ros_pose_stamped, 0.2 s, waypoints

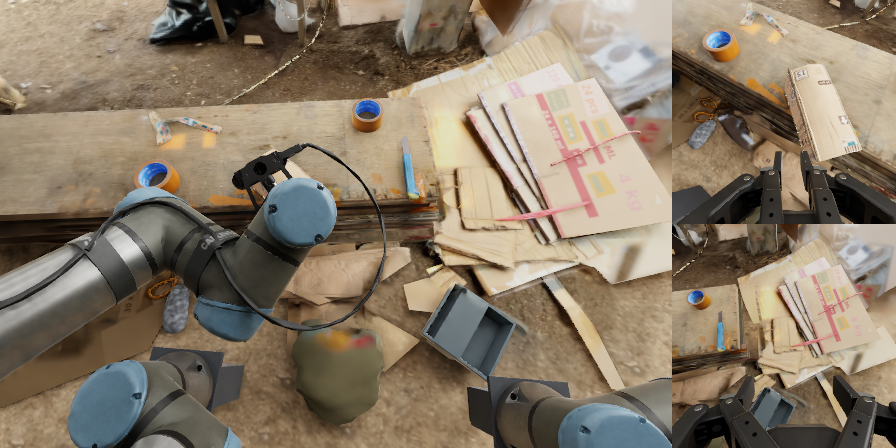R 371 -435 692, 47 -2 -88, -2 -100 1, 88. L 347 169 455, 40 32 -86, 62 -79 0, 24. Camera 93 17 1014, 39 6 -92, 8 -100 -3
right_pose: {position: {x: 0.3710, y: -0.4351, z: 0.6916}, orientation: {x: 0.970, y: -0.011, z: 0.243, w: 0.007}}
right_gripper: {position: 0.0876}
left_pose: {position: {x: 0.3474, y: 0.1686, z: 0.4549}, orientation: {x: -0.911, y: -0.315, z: -0.251, w: 0.087}}
left_gripper: {position: 0.0237}

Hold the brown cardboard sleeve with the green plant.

left_pose: {position: {x: 0.3420, y: 0.1110, z: 0.4044}, orientation: {x: -0.885, y: -0.378, z: -0.250, w: 0.106}}
left_gripper: {position: 0.0244}
